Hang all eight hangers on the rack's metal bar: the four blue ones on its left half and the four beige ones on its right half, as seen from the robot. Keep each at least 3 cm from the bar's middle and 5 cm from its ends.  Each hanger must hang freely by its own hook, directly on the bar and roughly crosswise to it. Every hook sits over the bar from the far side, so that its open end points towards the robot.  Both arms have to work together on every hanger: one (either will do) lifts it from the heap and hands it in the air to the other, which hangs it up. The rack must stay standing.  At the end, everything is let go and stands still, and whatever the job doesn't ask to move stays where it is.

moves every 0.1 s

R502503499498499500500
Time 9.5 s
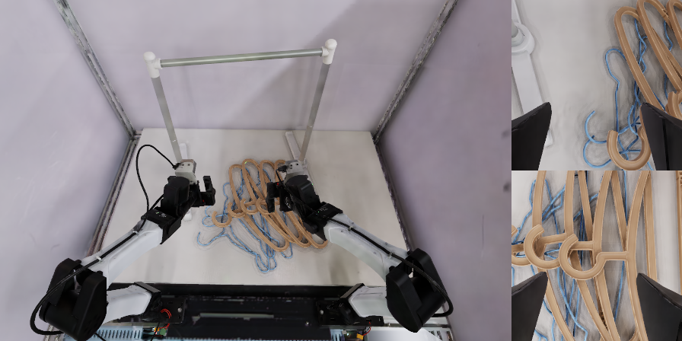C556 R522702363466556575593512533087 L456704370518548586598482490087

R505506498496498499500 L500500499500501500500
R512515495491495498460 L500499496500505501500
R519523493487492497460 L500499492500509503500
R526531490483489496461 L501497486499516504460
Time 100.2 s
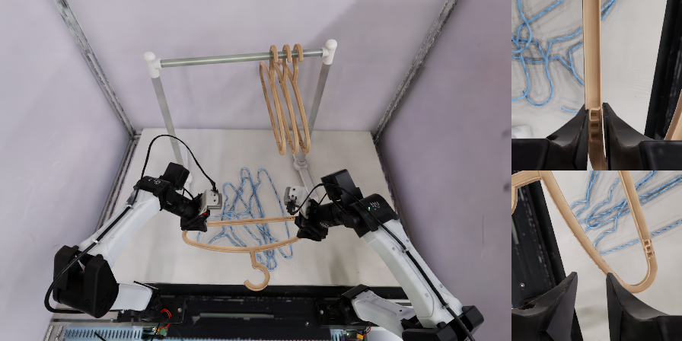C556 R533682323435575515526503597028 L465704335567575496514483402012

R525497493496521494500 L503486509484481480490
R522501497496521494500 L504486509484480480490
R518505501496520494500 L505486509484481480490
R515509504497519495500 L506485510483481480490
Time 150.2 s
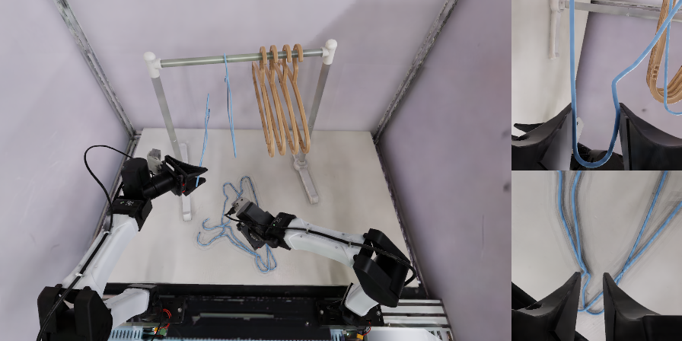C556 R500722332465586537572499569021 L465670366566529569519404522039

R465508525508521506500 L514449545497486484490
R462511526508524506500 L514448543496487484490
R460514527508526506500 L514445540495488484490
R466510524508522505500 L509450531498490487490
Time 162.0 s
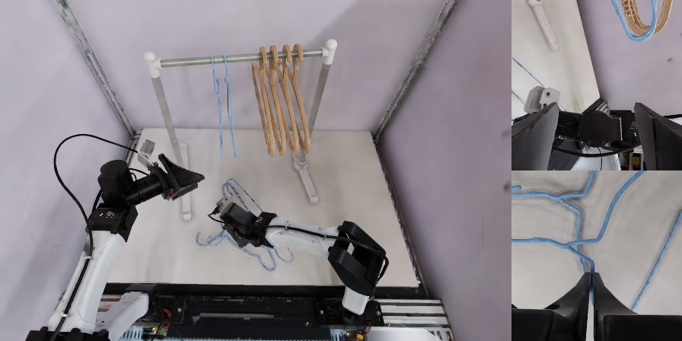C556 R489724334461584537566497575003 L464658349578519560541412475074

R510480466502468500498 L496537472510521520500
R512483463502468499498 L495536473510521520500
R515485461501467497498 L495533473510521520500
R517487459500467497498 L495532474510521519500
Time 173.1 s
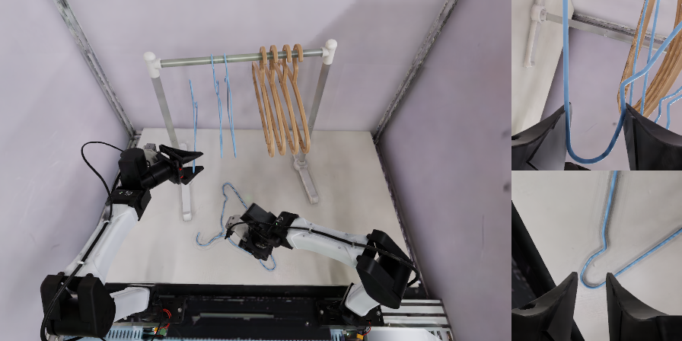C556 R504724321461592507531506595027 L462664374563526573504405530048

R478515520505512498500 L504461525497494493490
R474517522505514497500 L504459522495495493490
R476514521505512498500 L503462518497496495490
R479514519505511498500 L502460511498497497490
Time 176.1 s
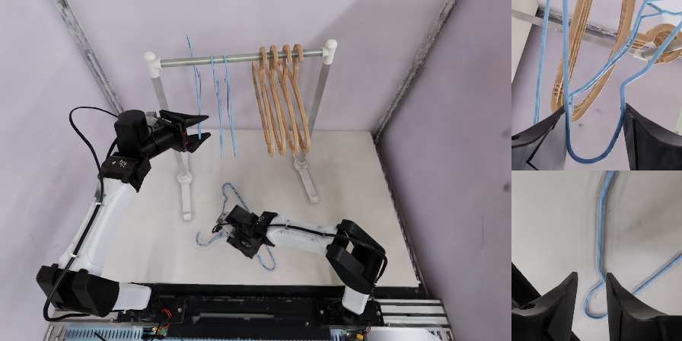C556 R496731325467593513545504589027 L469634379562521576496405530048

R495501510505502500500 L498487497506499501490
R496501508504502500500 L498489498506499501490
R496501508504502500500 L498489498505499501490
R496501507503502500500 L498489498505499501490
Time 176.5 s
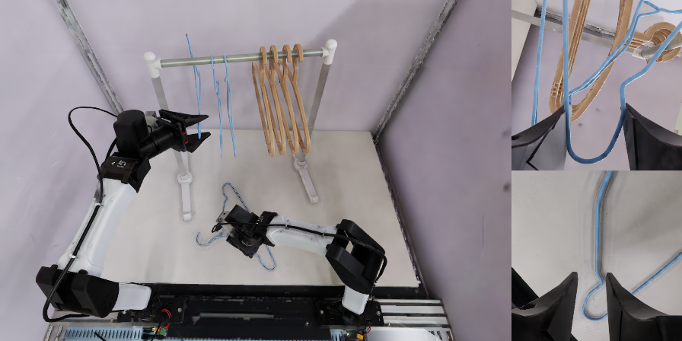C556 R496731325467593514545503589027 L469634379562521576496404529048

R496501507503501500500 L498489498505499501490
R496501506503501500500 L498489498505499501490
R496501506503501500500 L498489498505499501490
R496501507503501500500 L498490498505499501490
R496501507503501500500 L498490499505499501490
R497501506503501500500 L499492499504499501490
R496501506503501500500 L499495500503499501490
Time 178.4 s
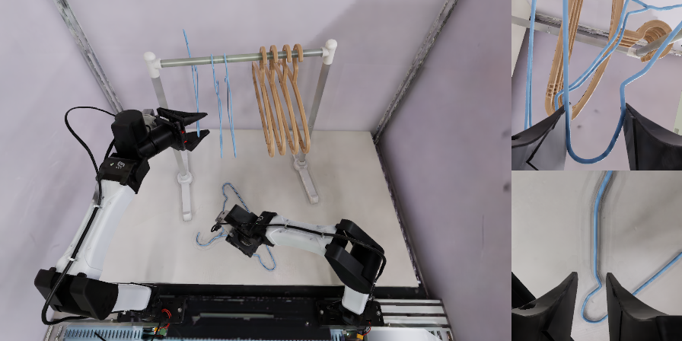C556 R495731326466593516546502589027 L469631379561517578496403525048

R494515506 L507496495508500501490
R493519506 L511502491508501501490
R492520507 L512505491507502501490
R493518507 L511508492506502501490
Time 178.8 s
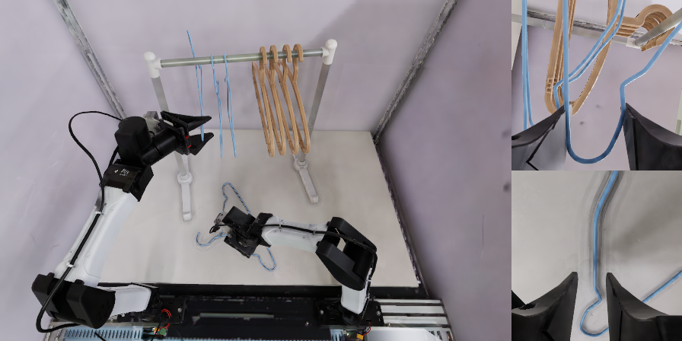C556 R493736327467593515545502589027 L472632376562513577496402519048

R493516506 L510509493505501501490
R495512506 L508512494504500501490
R496510505 L506514495503500501490
R498507504 L503515497
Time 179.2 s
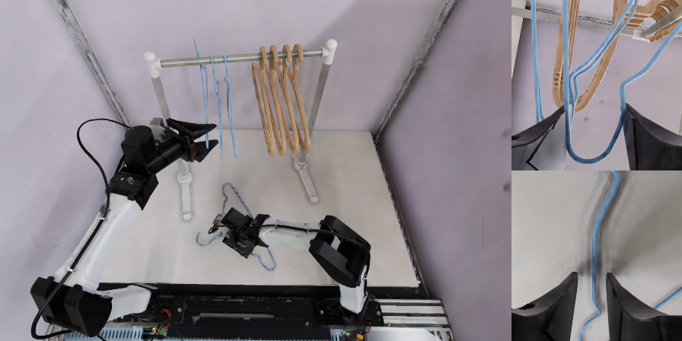C556 R492739328466593516545502589027 L475636373564512576497402518048

R499505503 L502516499
R500504503 L502516500
R500504502 L502514500501500501490
R501504502 L501511500
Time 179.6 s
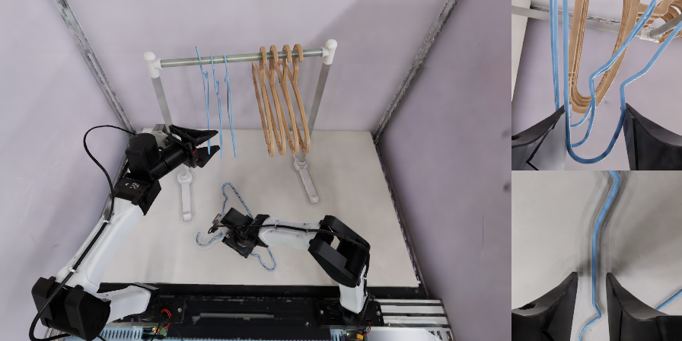C556 R491739328466593516545502589027 L475641372564512576497402518048

R501504502 L501506500
R501504502 L501507499
R501504502 L501508499500500501490
R501505502 L501510499
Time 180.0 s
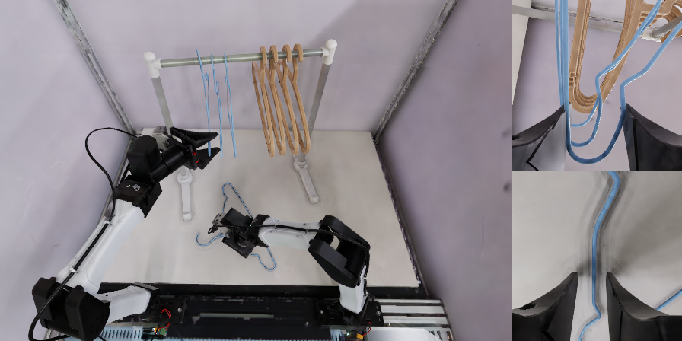C556 R491739328466593516546501589027 L476642372564512576497402518048

R501504502 L500510500
R501504501 L500510500
R502503501 L500507501
R502503501 L500504501
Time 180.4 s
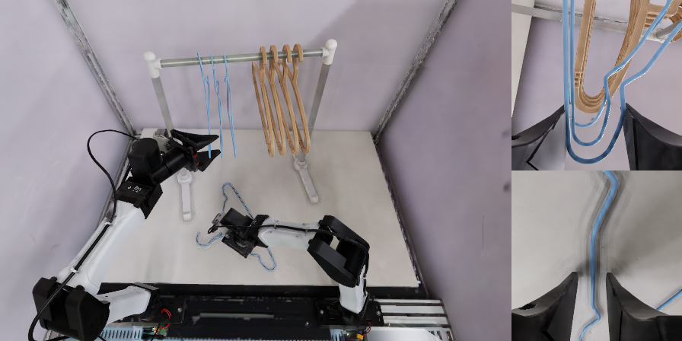C556 R491739329466592517546500589027 L476644372564513576497402519048

R502503500 L500502501
R502503500 L500503501
R502503500 L500503501
R502503500 L500503501
R502503500 L500503501
R502503500 L500504501
R502503500 L500503501
R502503500 L500503501
R502503499 L500504501
R502503499 L500504501
R502503499 L500504501
R502503499 L500504501
R502503499 L500504501
R502503499 L500503501
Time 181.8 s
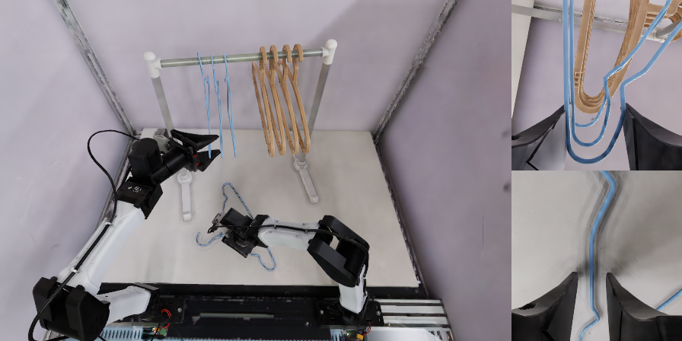C556 R491739329466592518546500589027 L476644372564512576497402518048

R502503499 L500502501
R502503499
R502503499
R502503499
R502503499
R502503499499500499472 L500502501499500500537
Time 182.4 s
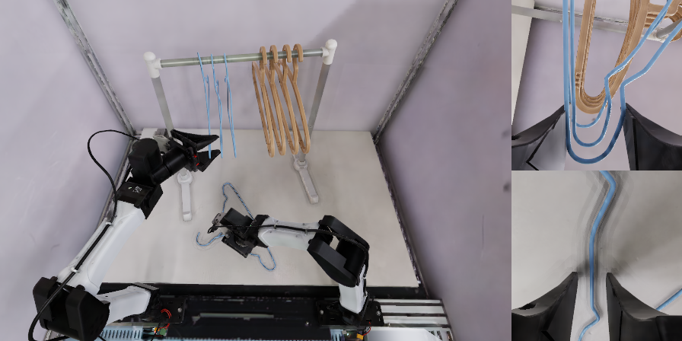C556 R491739329466592518546500589023 L476644372564512576498402518048

R502502499499500499472 L500502500499500500537
R502502498499500499483 L500503500499500500535
R503502496 L500505500
R503500496 L494505493
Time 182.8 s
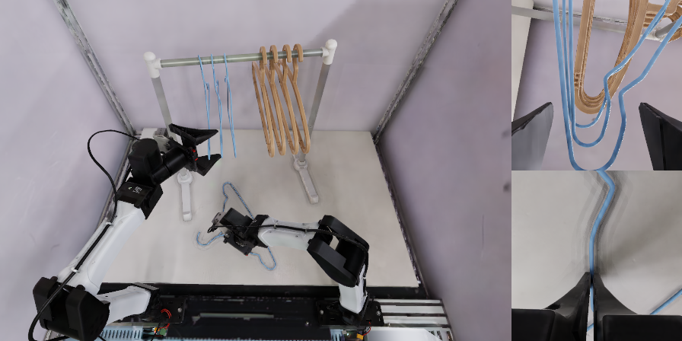C556 R491739330466592519547499588003 L476644372564512576498401517083

R503498496 L489505486
R503489496 L480504475500501502500
R503481496 L474503467501503504500
R503481496 L479506472500504504500
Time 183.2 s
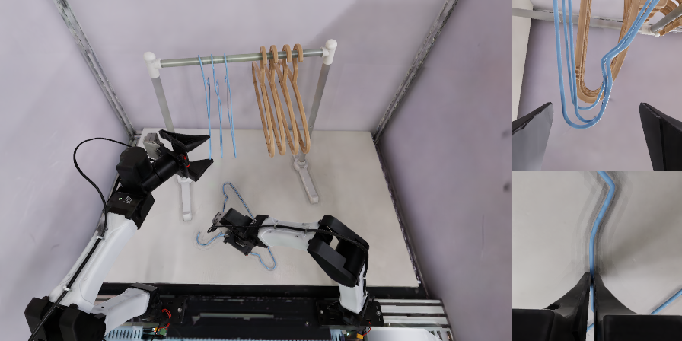C556 R491739330467592519547499588003 L469643365562508578499401512083

R504469495498498499498 L483514471501509508500
R504457496498497500498 L486523471501513512500
R507450495499492500498 L487532471503516516491
R509446495500487501498 L487533469505518519491
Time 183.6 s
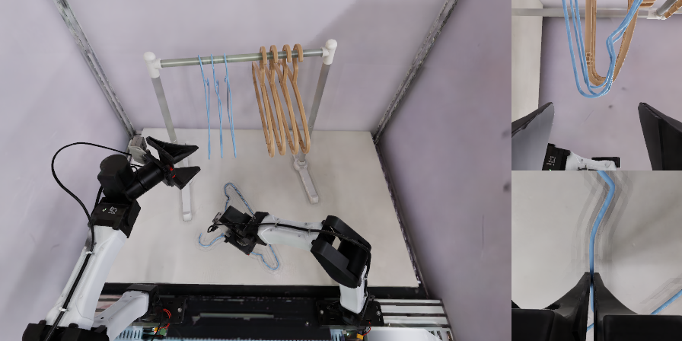C556 R493735328470594516545499589003 L462645358566510575510401504079

R513448494502479502498 L494533468507521520493
R517454494502473502498 L496534468508522520500
R521458495502470501498 L497536470508522520500
R523462494501468501498 L498537470508522520500
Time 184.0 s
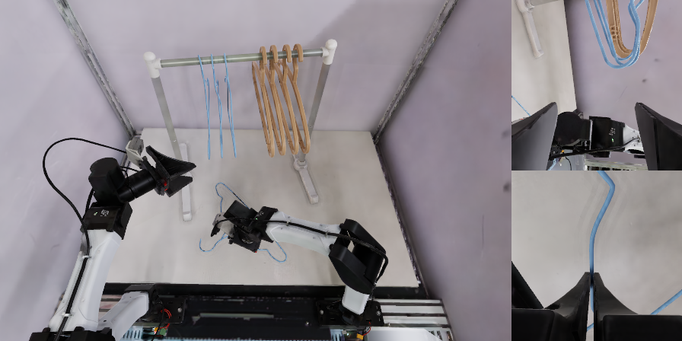C556 R498726327468594511526498597003 L459652352574515565529405488075

R525465492501467500498 L499536470508522520500
R525466490501466500498 L499535471508522519500
R525467488500465500498 L499534472509522519500
R526468487500465500498 L498531474509521518500
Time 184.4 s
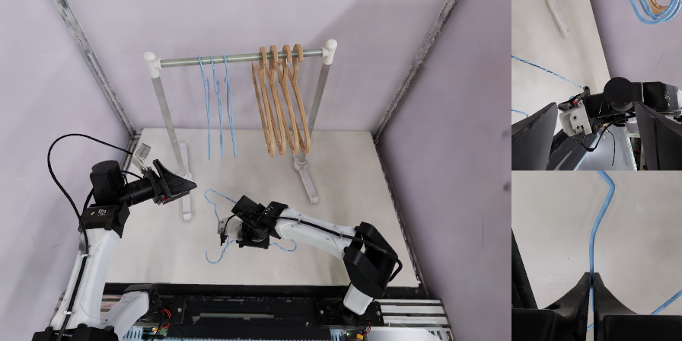C556 R504721326469595502498497600003 L458662346580524554545415471075

R526469486500465500498 L499527474510521518500
R525469486500466500498 L499524474511521517500
R524468486500466501498 L499524473511521517500
R524469486500466501498 L499525473510521517500
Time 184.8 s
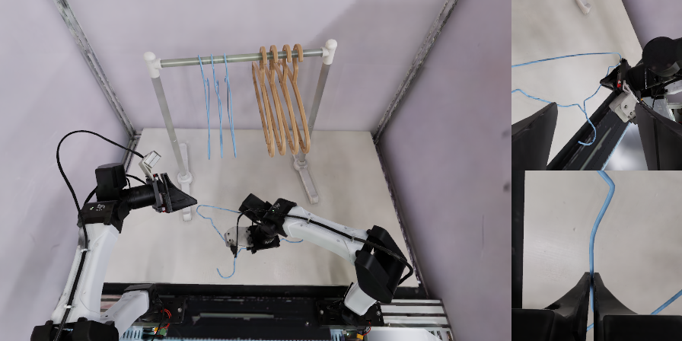C556 R511717323474596494469498595003 L457671341583534545555431452075

R524468487500466503498 L499524473510521516500
R523466488500466504498 L499523473510520516500
R521466489500467507498 L499523473509519517500
R520466489499469508498 L499524473509519518500
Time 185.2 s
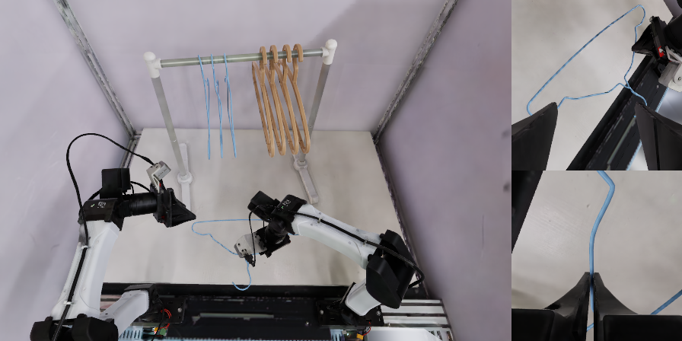C556 R518713322477596487444497583003 L456678336583543536555450434075

R515469489499474509498 L498525473509518518500
R511472490499479509498 L497525473509518518500
R505476490499485508498 L496526472509517518500
R503479491498490507498 L496529470508517519500
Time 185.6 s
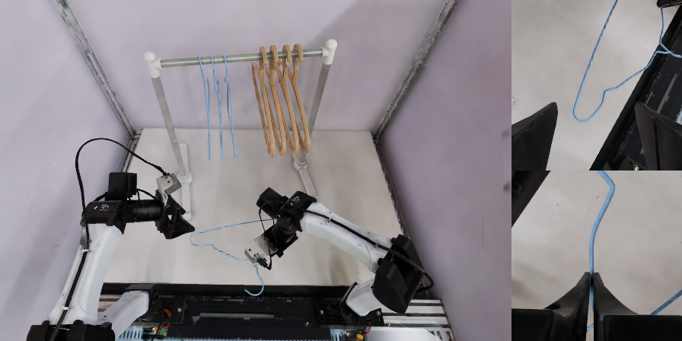C556 R521710322476596483431495572003 L455684332579553531551473418075

R501481491498493506498 L496531470506516518500
R501481492498496506498 L496529472504514517500
R501481493498497506498 L496525476501512514500
R500481493498498506498 L496522479500509512500
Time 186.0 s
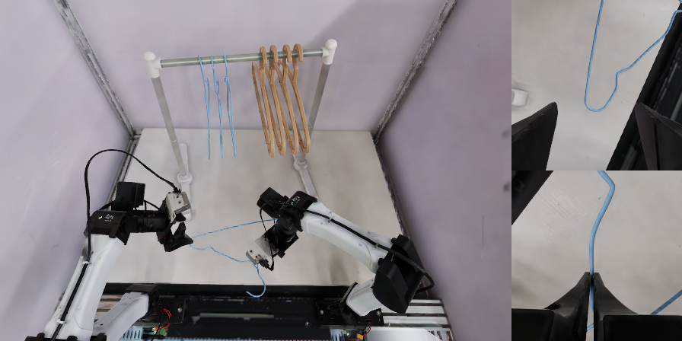C556 R521710322476595482429495570003 L454690327573562528542492409075

R500481493498498506498 L497519480498507510500
R500481493498498506498 L498518480497506508500
R500481493498498506498 L498515482497506507500
R501481493498498505498 L498514484496504505500
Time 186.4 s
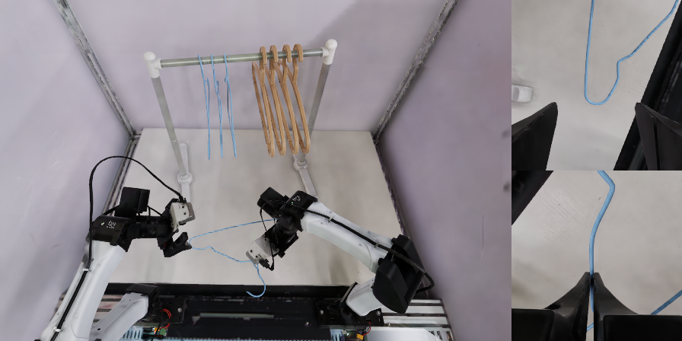C556 R521710322476595482429495570003 L454693325569567527536501407075

R501481493498498505498 L498514484495504505500
R500481493498498505498 L499514483495504505500
R500481493499498506498 L499511485495504504500
R500481494499498506498 L500510486494502503500
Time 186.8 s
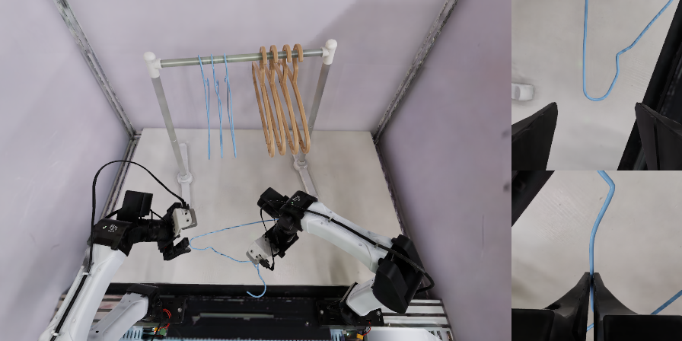C556 R521710321476595482429495570003 L453695323567569527532506405075

R500481494499498506498 L499508488493501501500
R500481494499498506498 L500507488492500501500
R500481494499498506498 L500506489492500500500
R500481494499498506498 L500506489492500500500
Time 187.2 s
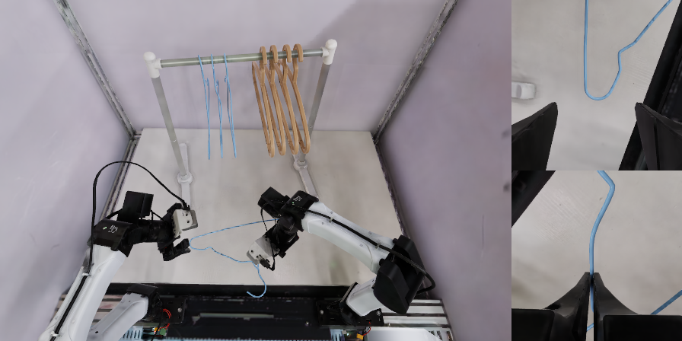C556 R521709321475595482429494570003 L453696323566570527531507405075

R499483494499498505498 L501506489492500499500
R499489495499499503498 L501506489492500499500
R500496496 L501506488492500499500
R501501497 L501506488492500499500
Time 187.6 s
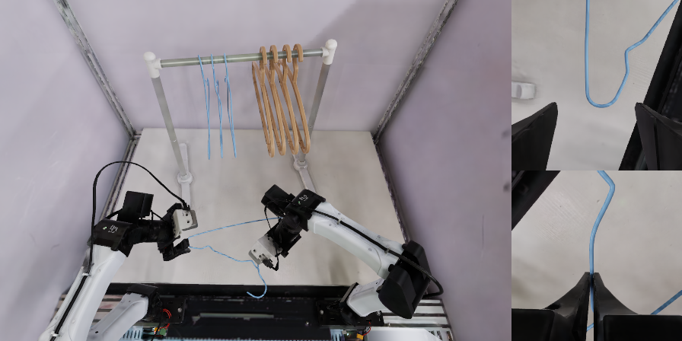C556 R521705320471594482428491569003 L453696323566570527531507405075

R500501498 L501506489492500499500
L501506489492500499500
L501506489492500499500
L501506489492500499500
L501506489492500499500
L501506489492500499500
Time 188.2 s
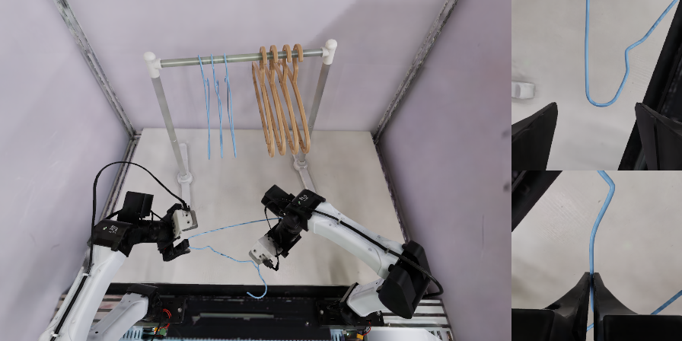C556 R521705320471594481428492569003 L453696322566570526531506405075

L501505490493500499500
L501502492494500499500
L502500495496500499500
L502499497
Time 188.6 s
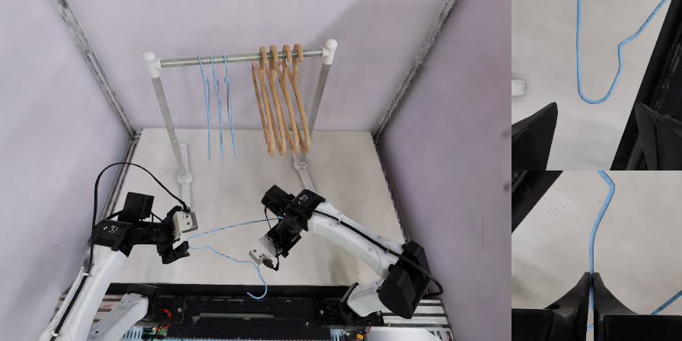C556 R521705320471594481428492569003 L453697321565572524531503405075

L502498498
L502498498
L502497498
L502498499
L502498499
L502498499
L504501501
L506505503499498499500
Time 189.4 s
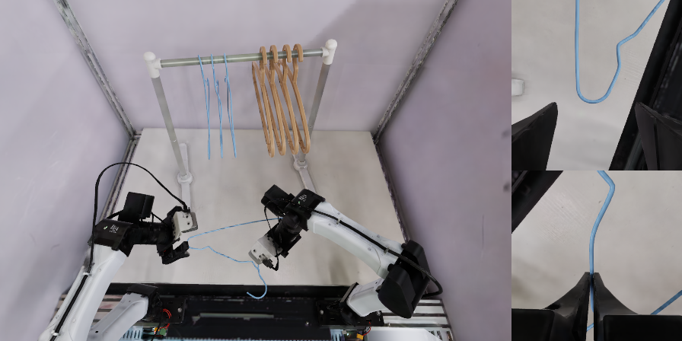C556 R521705320472594481428492569003 L453698320565572523531502405075

L513511505
L518516507501498499500
L521518512503497499500
L522518517504495499500
